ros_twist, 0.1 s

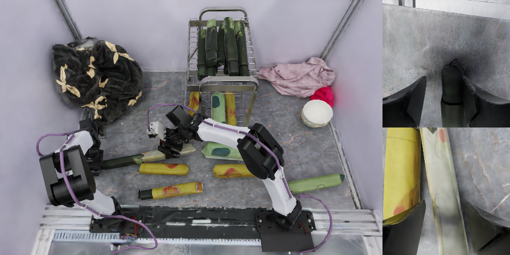R 278 132 55, -7 69 -72, 100 3 -6, 58. L 213 429 19, -13 42 -90, 99 11 -9, 50. Camera -158 12 962, 51 2 -86, 0 -100 -2

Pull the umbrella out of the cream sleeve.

right_twist: {linear: {x: -0.003, y: -0.004, z: -0.011}, angular: {x: 0.00, y: 0.00, z: 0.00}}
right_gripper: {position: 0.058}
left_twist: {linear: {x: 0.003, y: -0.027, z: -0.007}, angular: {x: -0.51, y: -0.06, z: 0.00}}
left_gripper: {position: 0.050}
